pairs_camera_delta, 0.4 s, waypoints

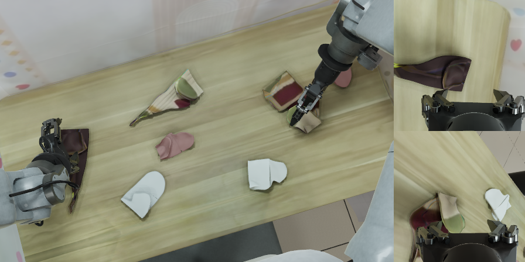R 248 -40 1190, -30 64 70, -50 52 -69, 88. L -302 13 1150, -3 -34 94, -33 -88 -33, 89. Camera 1210, 0 -21 -98

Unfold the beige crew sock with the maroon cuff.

R: position x=+15 y=+26 z=-29 rotation rx=+2.8 ry=+2.6 rz=-0.8 grip=+1 | L: position x=+1 y=+31 z=+4 rotation rx=+2.9 ry=-6.4 rz=+16.4 grip=+1
